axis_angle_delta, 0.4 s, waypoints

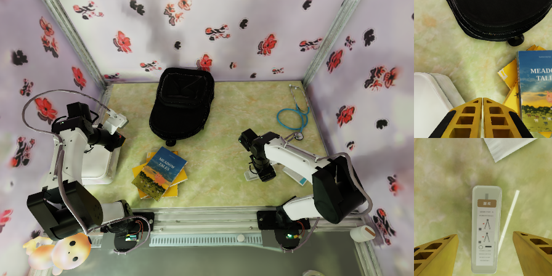R 197 -244 49, 6 -28 -96, -95 -32 3, 63. L 285 332 158, 40 -30 -87, -57 -82 1, 0. Camera -116 0 846, 51 -1 -86, -1 -100 0

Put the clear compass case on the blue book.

right position: 0.0 0.3 -2.9; rotation: 0.48 -0.56 -0.67 2.6; gripper: 6.4
left position: 0.0 0.0 0.0; rotation: 0.33 -0.94 -0.03 0.1
